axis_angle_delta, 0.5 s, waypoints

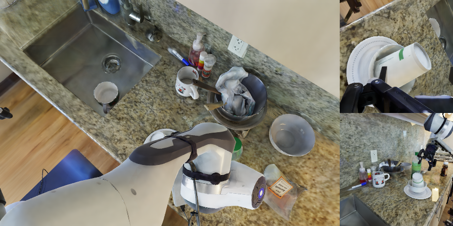R 406 -59 176, -4 69 -73, 53 63 57, 88. Camera 281 -167 933, 28 23 -93, 64 -77 0

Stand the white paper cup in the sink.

position: 0.4 0.2 -4.0; rotation: 0.62 0.52 -0.59 46.6; gripper: 8.8
